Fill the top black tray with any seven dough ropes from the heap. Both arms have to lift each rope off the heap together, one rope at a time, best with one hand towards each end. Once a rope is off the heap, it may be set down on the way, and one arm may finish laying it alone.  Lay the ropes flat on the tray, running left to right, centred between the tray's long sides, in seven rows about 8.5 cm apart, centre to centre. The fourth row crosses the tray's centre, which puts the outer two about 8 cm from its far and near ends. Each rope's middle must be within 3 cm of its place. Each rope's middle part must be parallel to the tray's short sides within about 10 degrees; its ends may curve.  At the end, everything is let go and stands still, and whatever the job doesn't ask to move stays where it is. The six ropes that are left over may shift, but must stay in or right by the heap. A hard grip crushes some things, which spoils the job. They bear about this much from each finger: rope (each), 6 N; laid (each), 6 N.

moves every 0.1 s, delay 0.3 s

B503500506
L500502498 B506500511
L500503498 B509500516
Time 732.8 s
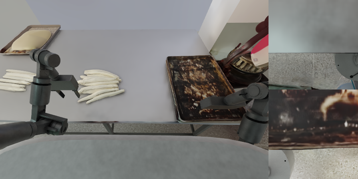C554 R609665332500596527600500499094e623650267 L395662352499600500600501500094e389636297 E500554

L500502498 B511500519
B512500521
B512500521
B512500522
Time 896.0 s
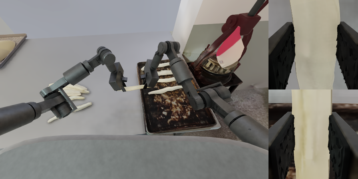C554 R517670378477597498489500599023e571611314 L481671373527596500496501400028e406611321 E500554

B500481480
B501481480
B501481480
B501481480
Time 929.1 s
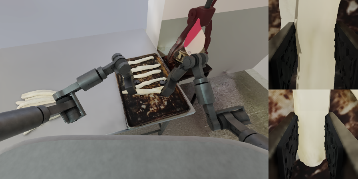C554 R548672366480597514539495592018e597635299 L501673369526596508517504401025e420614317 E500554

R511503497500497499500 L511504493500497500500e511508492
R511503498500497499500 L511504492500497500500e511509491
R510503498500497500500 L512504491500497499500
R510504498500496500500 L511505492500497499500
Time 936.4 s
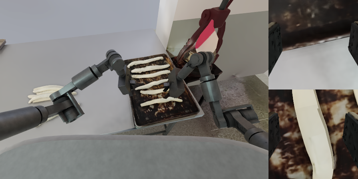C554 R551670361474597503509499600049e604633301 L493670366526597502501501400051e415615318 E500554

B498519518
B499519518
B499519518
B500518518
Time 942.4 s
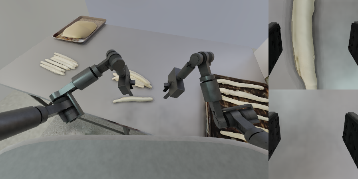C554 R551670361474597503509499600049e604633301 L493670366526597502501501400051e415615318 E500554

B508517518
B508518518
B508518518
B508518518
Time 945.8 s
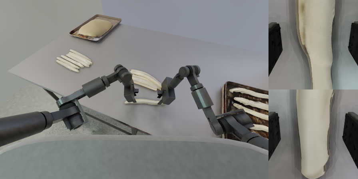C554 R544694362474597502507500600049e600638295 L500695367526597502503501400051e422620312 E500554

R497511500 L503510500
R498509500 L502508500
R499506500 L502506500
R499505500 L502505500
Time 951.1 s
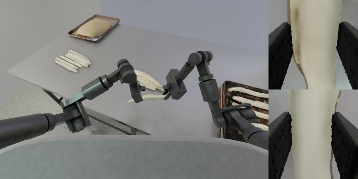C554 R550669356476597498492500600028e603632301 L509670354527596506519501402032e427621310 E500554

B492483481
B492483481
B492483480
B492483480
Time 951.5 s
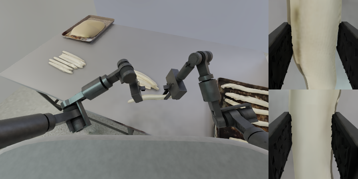C554 R550669356476597498492500600028e603632301 L509670354527596506519501402032e427621310 E500554

B492483481
B492483481
B492482481
B493482481
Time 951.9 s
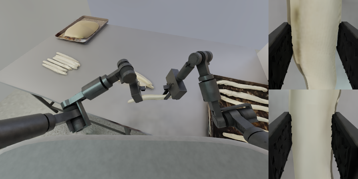C554 R550669356476597498492500600028e603632302 L509670354527596506519501402032e426621310 E500554

B493482480
B493482480
B493482480
B494482480
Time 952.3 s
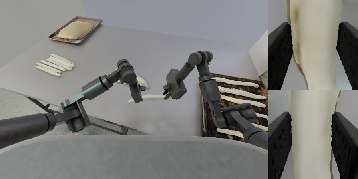C554 R550669356476597498492500600028e603632301 L509670354527596506519501402032e426621310 E500554

B494482481
B494482481
B494482481
B494482481
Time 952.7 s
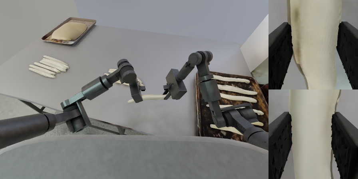C554 R550669356476597498492500600028e603632301 L509670354527596506519501402032e426621310 E500554

B494482480
B493482480
B493482480
B494482481
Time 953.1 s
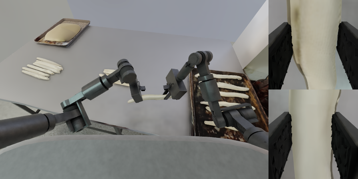C554 R550669356476597498492500600028e603632301 L509670354527596506519501402032e426621310 E500554

B495482481
B495482481
B496482481
B496482480
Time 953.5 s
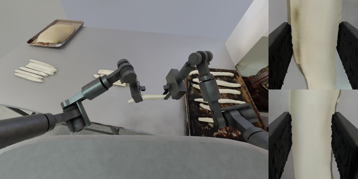C554 R550669356476597498492500600028e603632301 L509670354527596506519501402032e426621310 E500554

B496482480
B496481480
B496481481
B496481481
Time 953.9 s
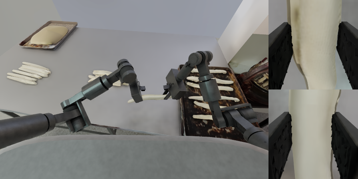C554 R550669356476597498492500600028e603632301 L509670354527596506519501402032e426621310 E500554

B495481481
B495482481
B495482480
B496482480
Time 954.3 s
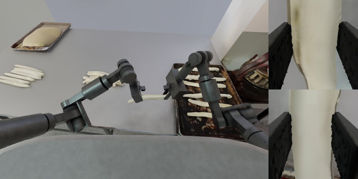C554 R550669356476597498492500600028e603632301 L509670354527596506519501402032e426621310 E500554

B497481480
B497481481
B498481481
B498481481
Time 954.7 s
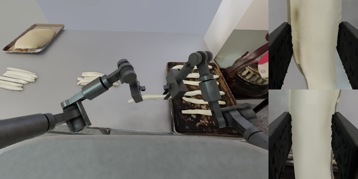C554 R550669356476597498492500600028e603632302 L509670354527596506519501402032e426621310 E500554

B498481481
B498481481
B498481481
B498481480
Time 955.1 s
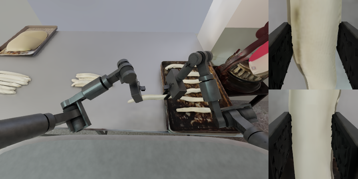C554 R550669356476597498492500600028e603632301 L509670354527596506519501402032e426621310 E500554

B498481480
B498481480
B498481480
B498481481
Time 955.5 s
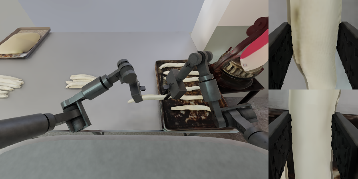C554 R550669356476597498492500600028e603632301 L509670354527596506519501402032e426621310 E500554

B498481481
B498481481
B499481481
B499481481
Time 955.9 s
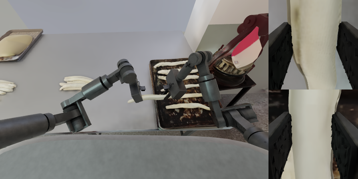C554 R550669356476597498492500600028e603632301 L509670354527596506519501402032e426621310 E500554

B500481481
B500481480
B500481480
B500481480
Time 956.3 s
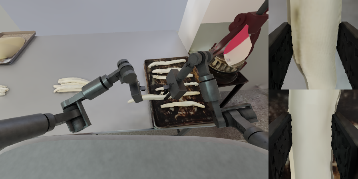C554 R550669356476597498492500600028e603632301 L509670354527596506519501402032e426621310 E500554

B500481480
B500481481
B500481481
B500481481
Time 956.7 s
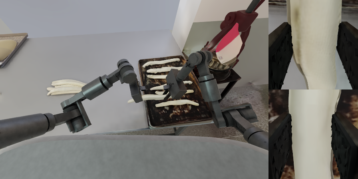C554 R550669356476597498492500600028e603632302 L509670354527596506519501402032e426621310 E500554

B501481481
B501481481
B501481481
B501481481
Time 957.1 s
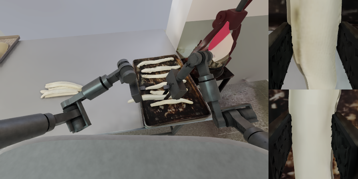C554 R550669356476597498492500600028e603632302 L509670354527596506519501402032e426621310 E500554

B502482480
B502482480
B502482480
B502481481
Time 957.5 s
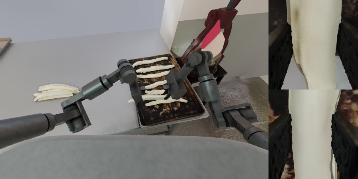C554 R550669356476597498492500600028e603632301 L509670354527596506519501402032e426621310 E500554

B502481481
B503481481
B503481481
B503481480
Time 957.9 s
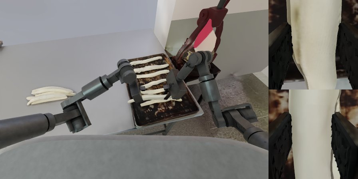C554 R550669356476597498492500600028e603632302 L509670354527596506519501402032e426621311 E500554

B503481480
B502481480
B502481480
B501486486
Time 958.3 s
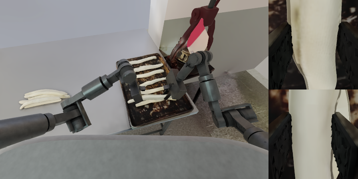C554 R550669356476597498492500600028e603632301 L509670354527596506519501402032e426621310 E500554

B501491491
hold
hold
hold
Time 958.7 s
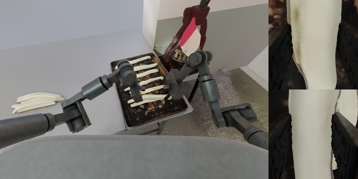C554 R550669356476597498492500600028e602632302 L509670354527596506519501402032e426621310 E500554

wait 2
R502503497500498500500 L503503497500498500500
R505506495 L506505493
R507506494500497499500 L508506491500498500500
R507506495500497499500 L507506491500497499500
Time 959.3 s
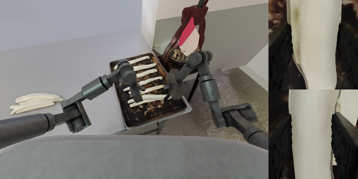C554 R550670356476597498491500600028e603633301 L509671354527596506520501402032e427622310 E500554

R506505495500497500500 L507506490500497499500
R506505495500497500500 L507506490500497500500
R506506495500497500500 L508506490500497500500
R506506495500497500500 L508506491500497499500
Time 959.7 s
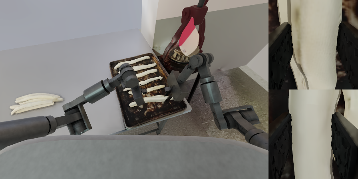C554 R553672353477597497487500599028e605634299 L512673350527596507524501403032e428624307 E500554

R505505495500496499500 L507506491500497499500
R505506496500496499500 L506506491500497500500
R506506497500497500500 L506507491500497500500
R505506496500497500500 L507507491500497499500
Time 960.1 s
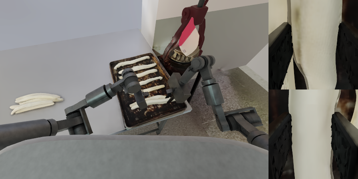C554 R556674351478597496482500598028e608635298 L515676346527596508528500404032e430627304 E500554

R504508496500497500500 L507507492500497499500
R504508497500497500500 L506508492500497500500
R504509497500497500500 L506509492500497500500
R504509497500497499500 L505510493500497499500e506510486
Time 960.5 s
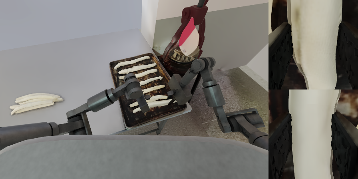C554 R558677350478597495477500597028e610636296 L518679342527596510533500406032e432630300 E500554

R504510498500497499500 L504511494500497499500e505510486
R503511499500497500500 L504512494500497500500
R502512498 L503512496
R502512498 L502512497
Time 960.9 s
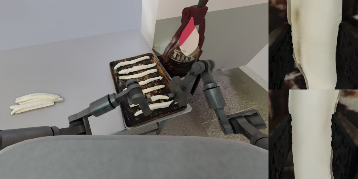C554 R559681349479598494472500596028e611638295 L520683339527596511537500407032e433633296 E500554

R501510499 L501510498
R501509499 L501508499
R501507500 L500506500e503505492
R500505500 L500505500e503505492
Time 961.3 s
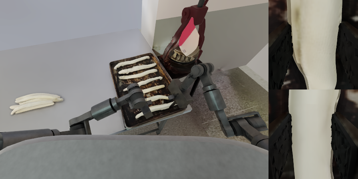C554 R560685348479598494471500596028e612639293 L521688338527596512539500408032e434635293 E500554

R500502500500499500511 L501503499500499500513
R500501500500499500511 L500501500500500500513
L500500500500500500505
hold
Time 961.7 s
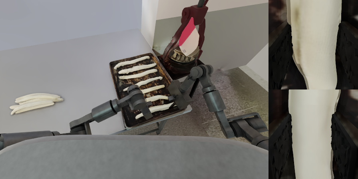C554 R560688348479598494470500596035e613639292 L521690338527595512539501408040e435636292 E500554

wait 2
R501496500 L498495499
R502491500 L497490499
R502489501500501500507 L497488499
R502490501500501500507 L497488499
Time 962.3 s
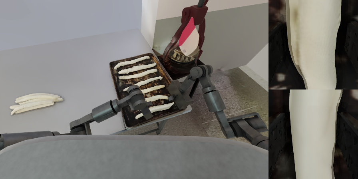C554 R560688348479598494470500595039e613639292 L521689338528595512539501408045e435636291 E500554

R502490501 L497488499
R502490501 L498488499
R501489501 L498488499
R501489500 L498487499
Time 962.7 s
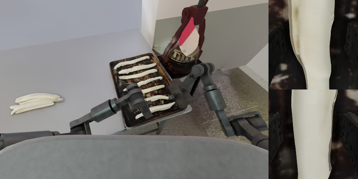C554 R561683349479598494471500596046e613638294 L520684337528595512539500408045e435636292 E500554

R501490501 L499487500
R501490501 L500487500
R501489500 L500487500
R500489500 L500488500
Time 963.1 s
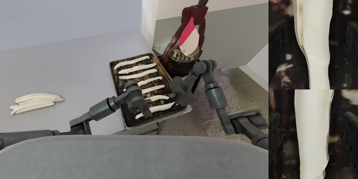C554 R561679349479598494471500596046e613637295 L519679337527595512539501408045e435635293 E500554

R500494501 L501493500
L501498500
hold
hold
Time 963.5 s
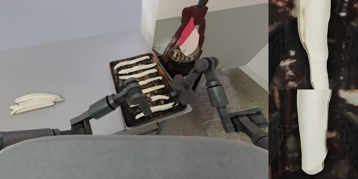C554 R562675349479598494471500596046e613636297 L519675337527595512539501408045e436633294 E500554

hold
hold
hold
hold
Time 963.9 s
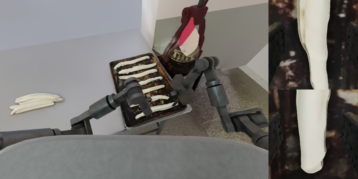C554 R562675349479598494471500596046e613635297 L519675337527595512539501408045e436633294 E500554

hold
hold
hold
hold
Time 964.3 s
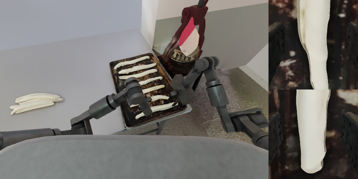C554 R562675349479598494471500596046e613635297 L519675337527595512539501408045e436633294 E500554

hold
hold
hold
hold
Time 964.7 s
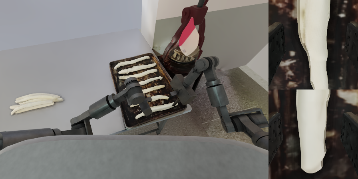C554 R562675349479598494471500596046e613635297 L519675337527595512539501408045e436633294 E500554

done
